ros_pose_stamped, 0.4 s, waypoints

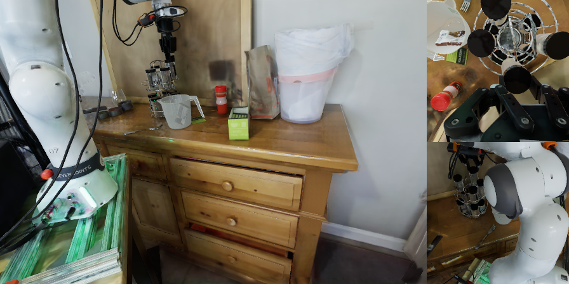R 368 466 258, -5 -4 -100, -28 96 -2, 44. Camera 220 -598 344, 26 85 -46, 94 -33 -9
pose: {position: {x: 0.3683, y: 0.4656, z: 0.2578}, orientation: {x: 0.141, y: -0.990, z: 0.015, w: 0.025}}
gripper: {position: 0.0437}

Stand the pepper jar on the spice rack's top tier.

pose: {position: {x: 0.3655, y: 0.4681, z: 0.2437}, orientation: {x: 0.137, y: -0.990, z: 0.007, w: 0.035}}
gripper: {position: 0.0035}
